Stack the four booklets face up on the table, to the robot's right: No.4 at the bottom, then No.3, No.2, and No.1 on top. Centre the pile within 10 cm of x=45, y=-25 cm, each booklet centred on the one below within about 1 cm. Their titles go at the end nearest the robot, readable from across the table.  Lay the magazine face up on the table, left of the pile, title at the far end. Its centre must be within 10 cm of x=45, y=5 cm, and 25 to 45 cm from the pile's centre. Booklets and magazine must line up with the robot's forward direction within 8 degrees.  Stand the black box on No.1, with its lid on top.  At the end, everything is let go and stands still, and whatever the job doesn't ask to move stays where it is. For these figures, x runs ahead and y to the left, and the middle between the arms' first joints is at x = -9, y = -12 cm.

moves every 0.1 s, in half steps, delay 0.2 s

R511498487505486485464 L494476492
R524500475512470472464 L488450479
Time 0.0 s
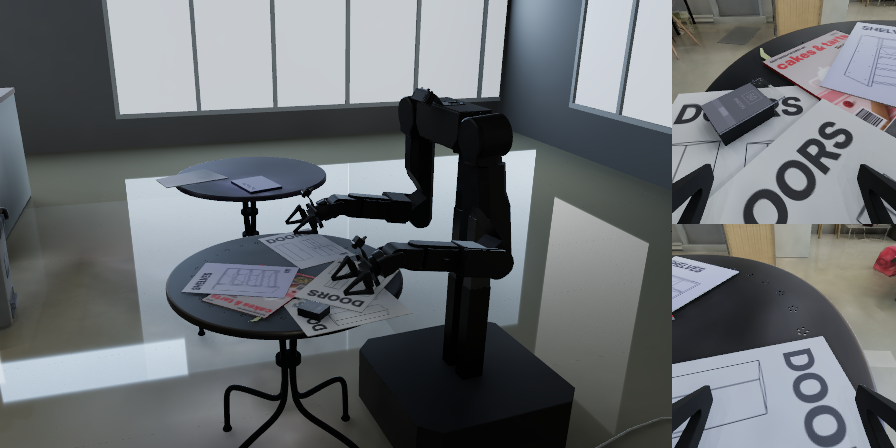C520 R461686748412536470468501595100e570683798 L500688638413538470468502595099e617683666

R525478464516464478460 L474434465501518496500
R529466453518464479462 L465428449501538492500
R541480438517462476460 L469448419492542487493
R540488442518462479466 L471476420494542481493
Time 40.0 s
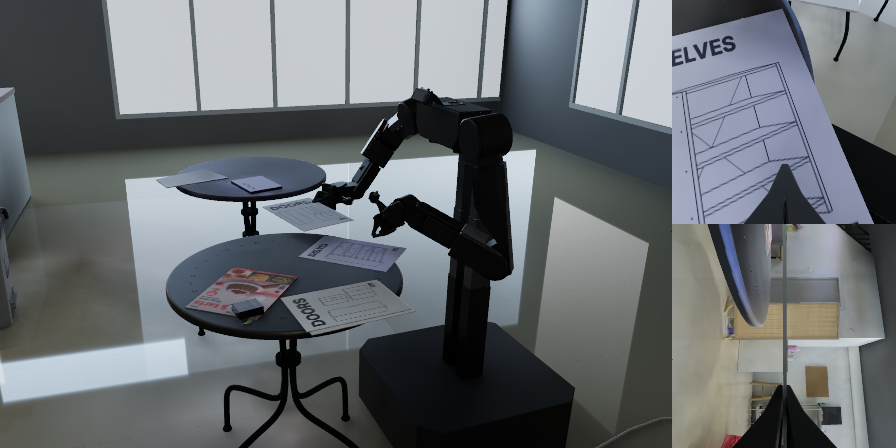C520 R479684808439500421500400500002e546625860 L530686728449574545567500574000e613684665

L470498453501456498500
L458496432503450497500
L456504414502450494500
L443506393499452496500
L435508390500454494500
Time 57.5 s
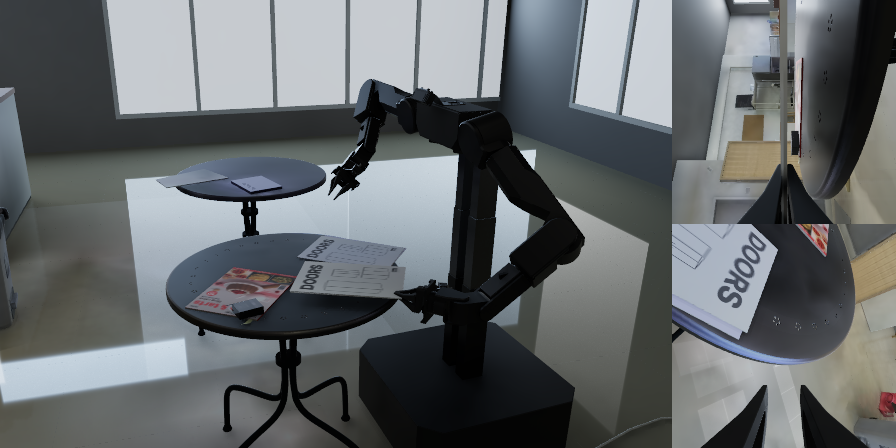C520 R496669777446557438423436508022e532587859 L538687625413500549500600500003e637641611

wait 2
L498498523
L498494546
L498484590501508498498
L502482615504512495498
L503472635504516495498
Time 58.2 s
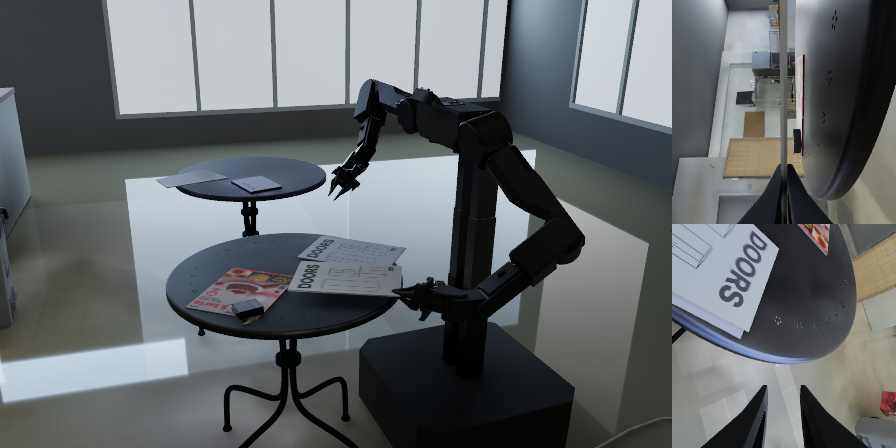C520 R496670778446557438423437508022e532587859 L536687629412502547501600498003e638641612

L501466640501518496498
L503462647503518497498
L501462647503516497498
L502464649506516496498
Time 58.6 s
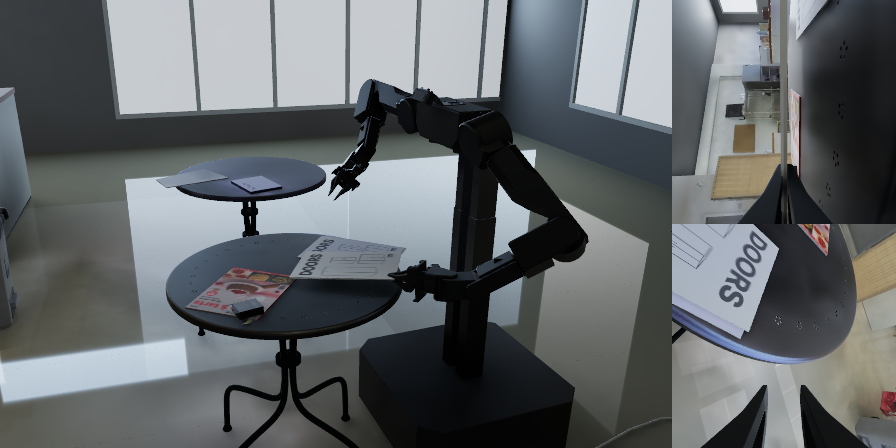C520 R496670778446557438423437508022e532587859 L535684651416508553507600496003e639641612

L497464652507516498498
L494466638506516500498
L486464618504514501498
L489478585503512503498
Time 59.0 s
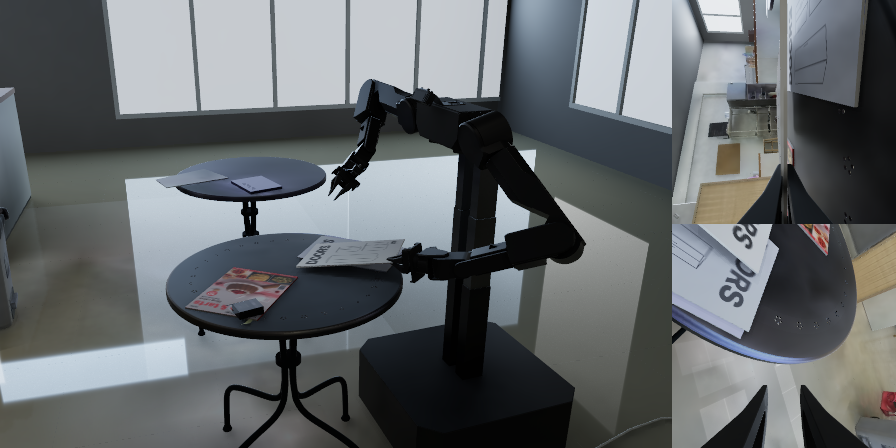C520 R496670778446557438423437508022e532587859 L537683676422516560515599494003e637645615

L492488565506512502498
L492496535502506501498
L491488518
L493486513502500505498
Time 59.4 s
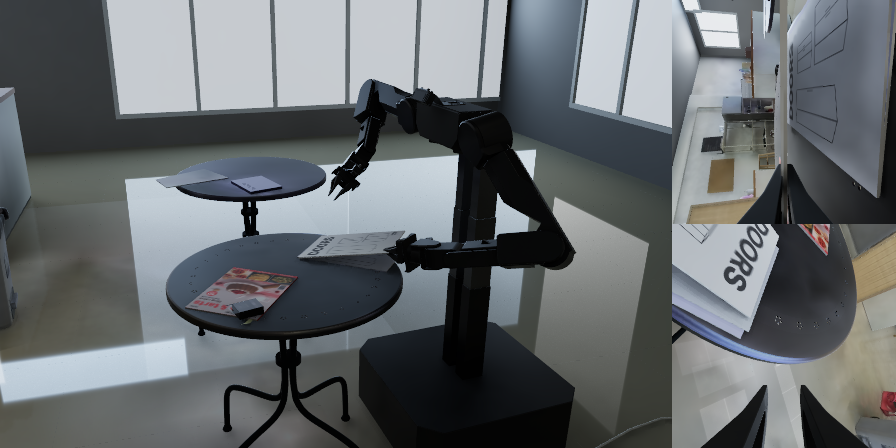C520 R496670778446557438423437508022e532587859 L536683690427518566518598493003e634651618

L493486513
L495486513
L495486513
L496488511
L495492507
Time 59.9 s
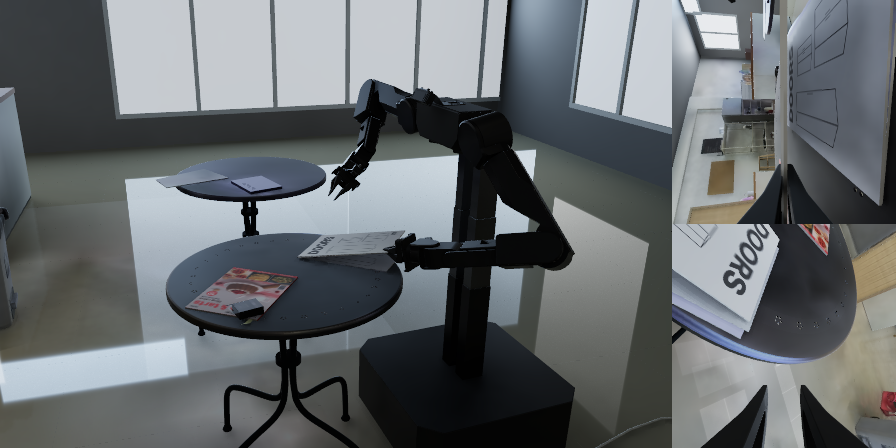C520 R496670778446557438423437508022e532587859 L536683691427518566517598493003e633652618

L497496503
hold
hold
hold
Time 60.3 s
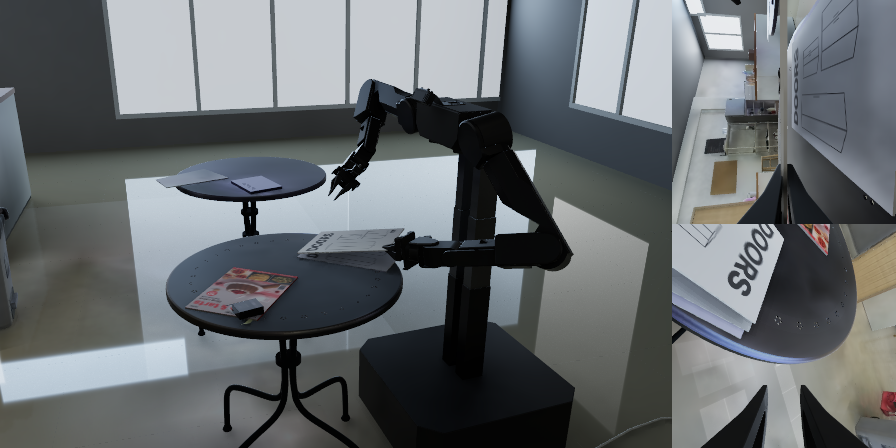C520 R496670778446557438423437508022e532587859 L535681692427516566516598493003e633653619

L501510503499502502498
L503520503
L501532498
L501540492
L501532492
L503522492
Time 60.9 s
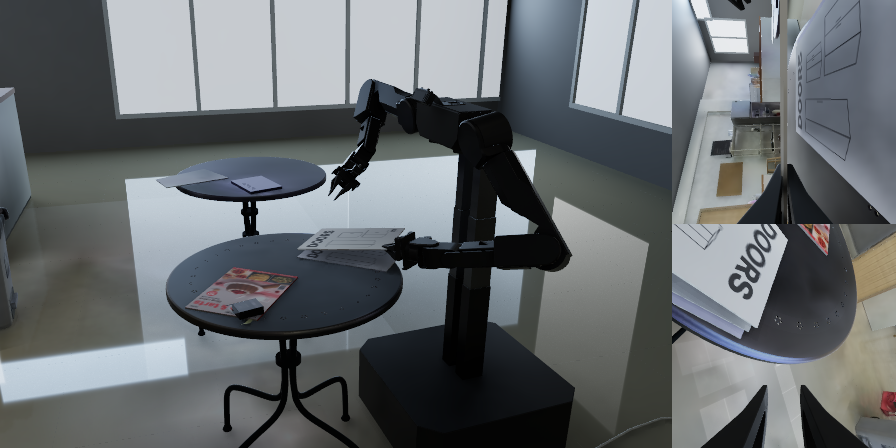C520 R496670778446557438423437508022e532587859 L535682693427514567513599494003e633654620

L500512494497500490514
L498508495495500483514
L495494496493500483522
L496486499491502484513
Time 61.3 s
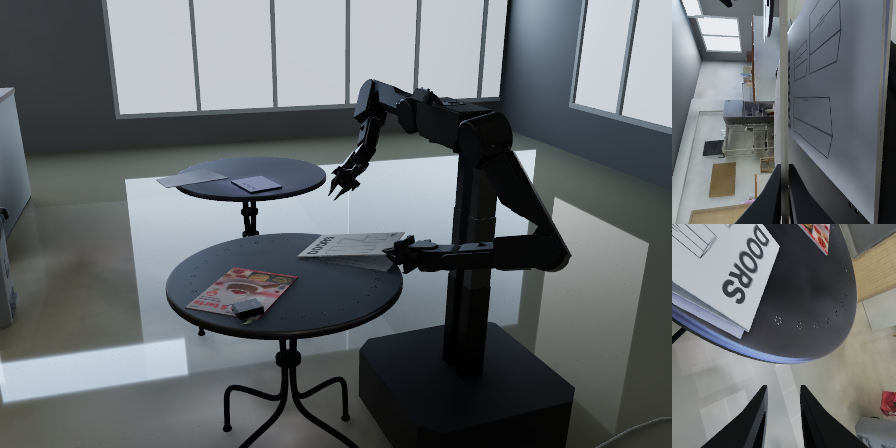C520 R496670778446557438423437508022e532587859 L535686693428519567519598492009e632655620

L501494496490502481513
L502502494490502480507
L499504496492502480507
L498504493491500482500
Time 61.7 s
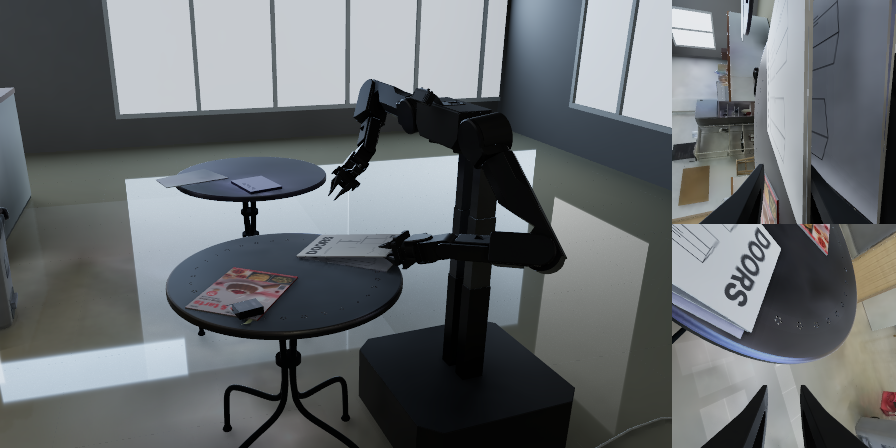C520 R496670778446557438423437508022e532587859 L534685694432532565532594487030e628654618

L500502494488500479500
L504498495489502477500
L506494494490502480500
L514500490490500481500
